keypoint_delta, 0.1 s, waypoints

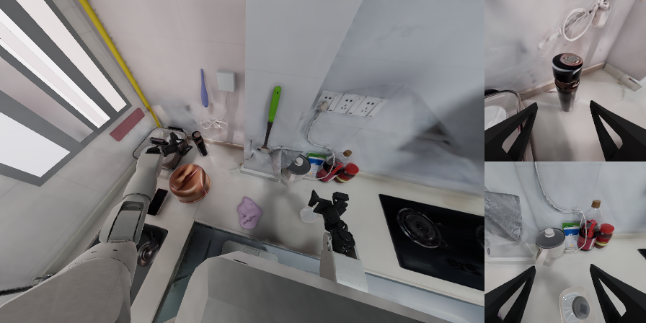R 381 615 216, 23 36 90, 97 3 -25, 89. L -377 709 605, 61 39 70, 75 1 -66, 88. Base. Head 14 57. Camera 1102, 0 84 55, 100 0 0

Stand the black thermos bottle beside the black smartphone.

R500500500500500500500500500 L541520534504500498496503503 B500500500 E500500
